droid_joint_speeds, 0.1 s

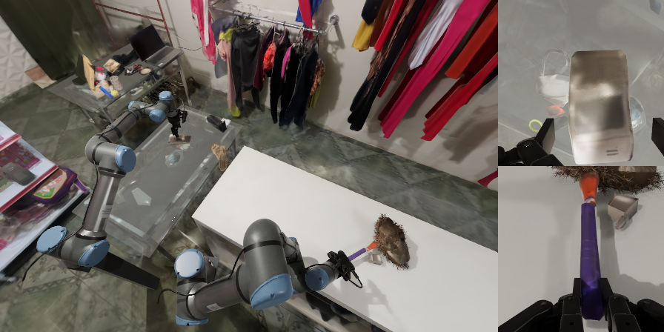R joints -162 -130 -115 24 104 -12, 151 -987 40, 45 -62 -64, -81 -59 0, 20. L joints -95 -154 -34 -82 90 74, 854 93 33, 0 0 -100, -98 -18 0, 88. Camera -160 -572 1163, 58 9 -81, 16 -99 0

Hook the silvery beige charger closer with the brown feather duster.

[0.02, -0.08, 0.01, 0.13, -0.01, 0.03, 1.00, 0.00, 0.00, 0.00, 0.00, 0.00, 0.00, 0.00]
